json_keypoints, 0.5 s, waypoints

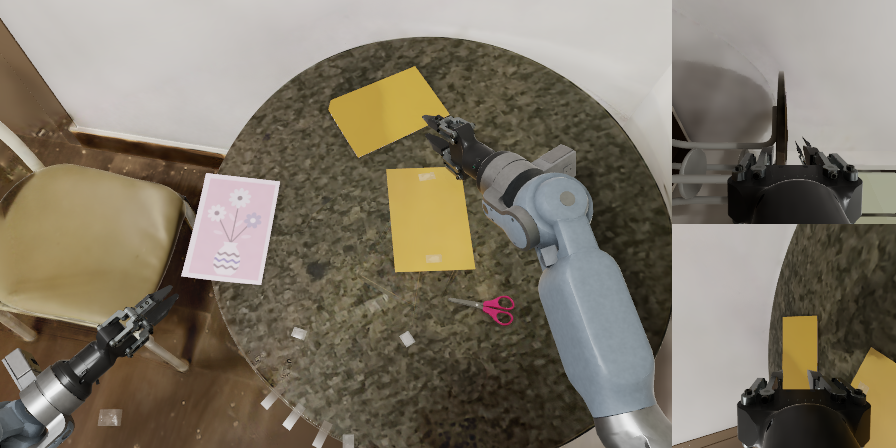R 708 -106 73, 72 48 -50, -42 -28 -87, 33. L 410 284 3, 76 -65 1, 0 1 100, 40. Camera 151 0 910, 41 3 -91, 8 -100 0
{"right": {"points": [622.2, -163.8, 133.3, 719.5, -98.6, 96.1, 697.4, -113.2, 50.4]}, "left": {"points": [318.8, 361.6, 2.0, 410.2, 284.3, 33.1, 410.4, 283.8, -27.4]}}

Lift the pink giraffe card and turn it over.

{"right": {"points": [604.9, -143.7, 140.3, 706.8, -83.0, 108.0, 685.3, -95.8, 60.5]}, "left": {"points": [353.4, 333.8, 1.0, 450.3, 263.1, 18.1, 450.4, 263.1, -15.6]}}
